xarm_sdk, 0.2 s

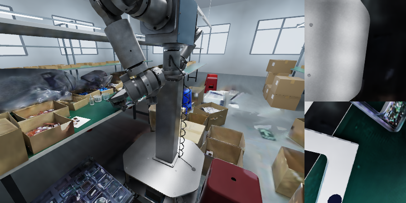R 355 -30 21, 6 0 -100, -97 23 -6, 65, tips -106 -37 152, -142 -110 148, -114 -125 150, -52 -80 41, -35 -101 42. L 269 71 38, -30 -36 -89, 65 61 -46, 74, tips -107 44 149, -138 121 146, -114 140 148, -46 83 41, -29 104 39. Camera -275 735 401, 45 -81 -37, -88 -48 0
right.set_servo_cartesian([355.0, -30.2, 21.1, -176.7, 0.5, -103.5])
right.set_gripper_position(343)
right.move_thumb(-105.5, -36.9, 151.9)
right.move_index(-141.8, -109.8, 147.6)
right.move_middle(-114.3, -125.0, 150.1)
right.move_ring(-51.6, -80.2, 41.5)
right.move_little(-34.7, -101.3, 42.2)
left.set_servo_cartesian([269.3, 70.9, 38.3, -152.4, 3.0, 134.8])
left.set_gripper_position(374)
left.move_thumb(-107.4, 44.0, 149.2)
left.move_index(-138.1, 121.0, 145.6)
left.move_middle(-114.4, 139.7, 148.3)
left.move_ring(-46.4, 83.2, 40.6)
left.move_little(-28.7, 103.6, 39.4)

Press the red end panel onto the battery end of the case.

right.set_servo_cartesian([355.1, -30.4, 21.0, -176.7, 0.5, -103.5])
right.set_gripper_position(324)
right.move_thumb(-105.3, -36.8, 152.0)
right.move_index(-141.9, -109.9, 147.6)
right.move_middle(-114.5, -125.3, 150.1)
right.move_ring(-51.9, -80.4, 40.8)
right.move_little(-34.8, -101.4, 41.7)
left.set_servo_cartesian([270.7, 71.6, 38.3, -152.9, 2.8, 134.8])
left.set_gripper_position(365)
left.move_index(-138.4, 121.3, 145.4)
left.move_ring(-46.6, 83.4, 40.1)
left.move_little(-28.9, 103.7, 39.0)
